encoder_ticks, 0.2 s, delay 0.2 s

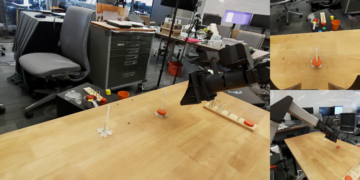R joints 3 121 87 0 -4 4, 566 46 109, 81 12 -57, 7 -99 -11, 58. Camera 292 550 385, 67 -60 -43, -61 -78 13
2082,3428,3036,2046,2001,2099,58

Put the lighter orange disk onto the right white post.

done
